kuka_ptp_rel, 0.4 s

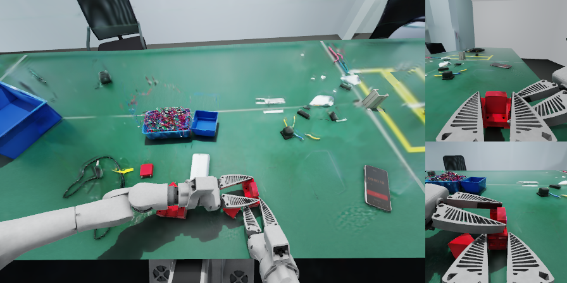R joints -131 -42 2 -142 40 -25 -23, 436 -215 28, 85 15 -50, 17 -99 0, 41. L joints 28 36 100 -85 -56 -17 -18, 475 -206 62, 17 -95 -24, -98 -18 0, 64. Camera 305 -114 630, 53 6 -85, 5 -100 -5

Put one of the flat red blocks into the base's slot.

R: GRIP(30.5)
L: PTP_REL {A1 -2.67, A2 2.49, A3 -0.10, A4 -5.49, A5 -1.11, A6 3.10, A7 1.17}
L: GRIP(67.2)
